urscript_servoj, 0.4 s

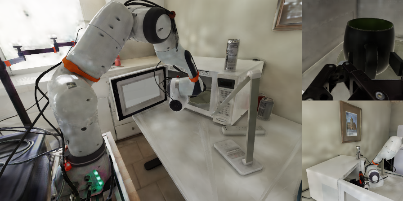R joints 9 44 9 -110 152 125 5, 695 320 123, 75 64 -14, 65 -76 -1, 62. Camera 48 -470 535, 37 83 -42, 90 -44 -8
servoj([0.1643, 0.7629, 0.1650, -1.9146, 2.6583, 2.1813, 0.0880])
rq_move(74)

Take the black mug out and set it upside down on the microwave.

servoj([0.1495, 0.7910, 0.1818, -1.8850, 2.6631, 2.1918, 0.0667])
rq_move(231)
